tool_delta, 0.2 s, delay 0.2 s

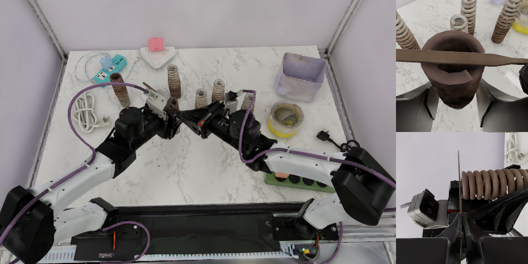R -49 674 442, -77 2 64, 2 100 -1, 3. L -81 750 486, 61 24 76, 78 0 -63, 47. Camera 936, -1 87 49, 100 1 0

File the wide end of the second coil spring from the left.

R501537476485500499497 L501503499497501501455
